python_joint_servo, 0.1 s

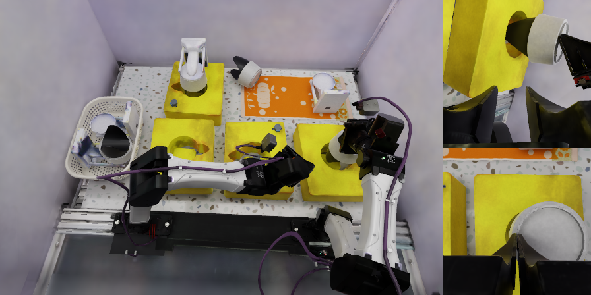R joints -17 46 48 -39 -15 -10, 253 -341 203, 81 1 -59, 1 -100 0, 3. L joints -80 109 84 -14 -32 -102, 154 -221 181, 64 -56 -53, 27 -47 84, 36. Camera -165 18 893, 47 3 -88, 4 -100 -1
right.servo_j([-0.292, 0.810, 0.846, -0.679, -0.257, -0.177])
right.gripper.move(0.003)
left.servo_j([-1.399, 1.900, 1.473, -0.237, -0.566, -1.786])
left.gripper.move(0.036)

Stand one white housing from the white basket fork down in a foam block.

right.servo_j([-0.281, 0.792, 0.795, -0.627, -0.284, -0.178])
right.gripper.move(0.000)
